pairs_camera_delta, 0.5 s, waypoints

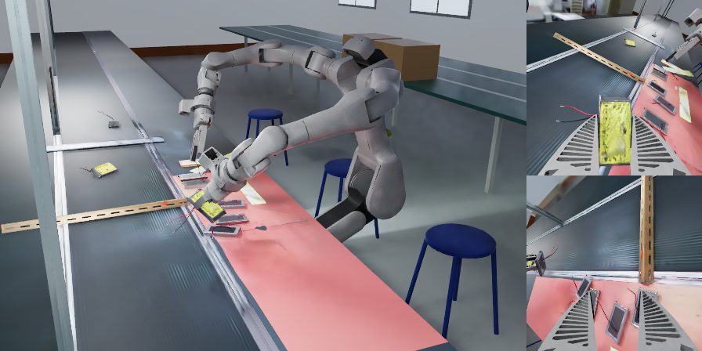R -248 -81 2058, -9 92 -37, -40 31 86, 79. L -175 73 1635, -43 36 83, 65 -51 56, 54. Camera 815, 0 -94 -34

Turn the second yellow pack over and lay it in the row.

R: position x=+12 y=+4 z=-67 rotation rx=-13.1 ry=-1.7 rz=-4.5 grip=+2 | L: position x=-15 y=-40 z=+50 rotation rx=+19.4 ry=-6.7 rz=-5.1 grip=-12
